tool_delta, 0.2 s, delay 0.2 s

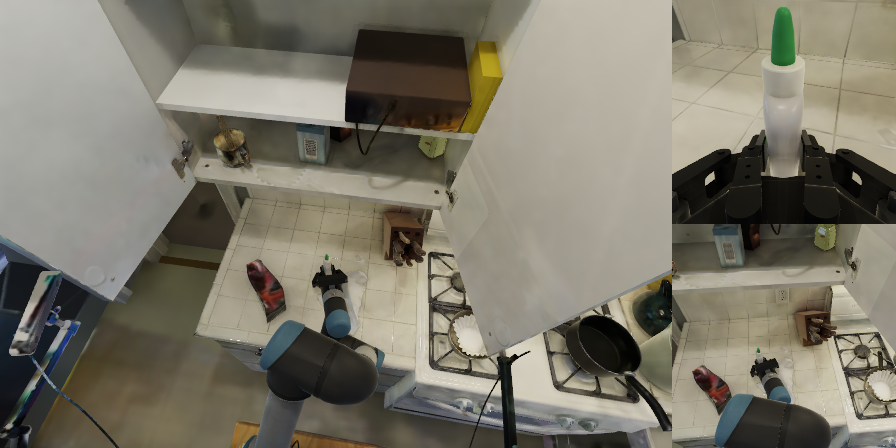R -33 1140 524, -15 46 88, 99 1 16, 26. Camera 1186, 0 84 54, 100 0 0

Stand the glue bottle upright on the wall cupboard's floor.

R518500491500500500474
